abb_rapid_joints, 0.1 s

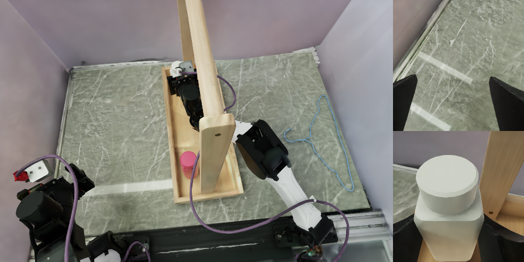R joints 37 149 108 40 22 0, 597 68 113, 97 25 -1, 25 -97 1, 59. L joints 28 28 30 -28 0 0, 204 413 183, 79 43 -44, 47 -88 0, 86. Camera 46 33 833, 40 -2 -92, -8 -100 -2
T_ROB_R: MoveAbsJ [37.4,149.5,108.3,40.2,22.4,-0.2], vmax, fine, tool0;
T_ROB_R: g_MoveTo 59.0;
T_ROB_L: MoveAbsJ [28.4,27.9,30.0,-28.2,-0.2,0.0], vmax, fine, tool0;
T_ROB_L: g_MoveTo 86.1;

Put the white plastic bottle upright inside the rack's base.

T_ROB_R: MoveAbsJ [37.2,150.1,107.7,39.7,21.7,0.4], vmax, fine, tool0;
T_ROB_R: g_MoveTo 18.6;
